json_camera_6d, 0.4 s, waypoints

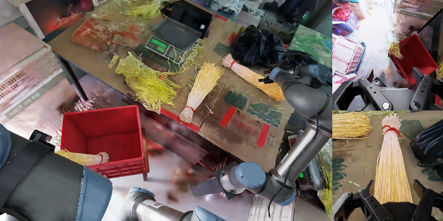R 686 -245 1315, -60 -5 80, 60 -68 41, 88. L -324 134 433, -42 31 85, 32 -83 46, 88. Camera 1060, 9 -46 -88
{"right": {"position": [0.686, -0.245, 1.315], "rotation": [-0.528, -0.728, -0.437, 0.602, -0.684, 0.413], "gripper": 0.088}, "left": {"position": [-0.324, 0.134, 0.433], "rotation": [-0.849, -0.467, -0.247, 0.322, -0.828, 0.459], "gripper": 0.088}}

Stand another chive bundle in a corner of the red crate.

{"right": {"position": [0.652, -0.246, 1.362], "rotation": [-0.526, -0.732, -0.434, 0.602, -0.680, 0.417], "gripper": 0.087}, "left": {"position": [-0.324, 0.134, 0.433], "rotation": [-0.850, -0.466, -0.246, 0.321, -0.828, 0.459], "gripper": 0.088}}
